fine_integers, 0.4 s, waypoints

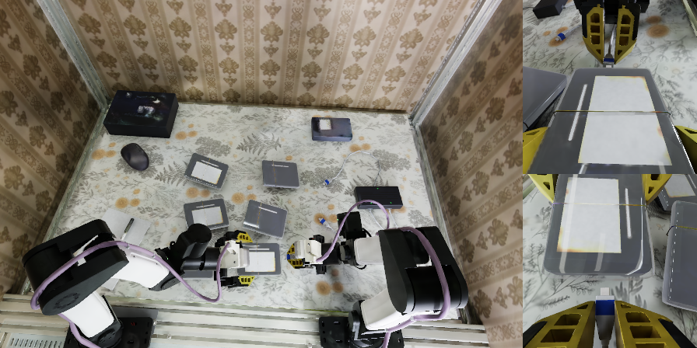R 187 -144 28, 8 88 -47, 98 3 22, 12. L 173 -30 49, 13 -88 -46, -98 -6 -16, 83. Camera -83 -50 884, 53 -1 -85, 0 -100 1
18663,-14436,2799,-14732,-17366,-11149,1240,17288,-2958,4927,15760,-16317,11197,8345

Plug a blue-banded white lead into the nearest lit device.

17687,-14675,2271,-15062,-17336,-10651,0,17282,-2945,4903,15766,-16318,11193,4301
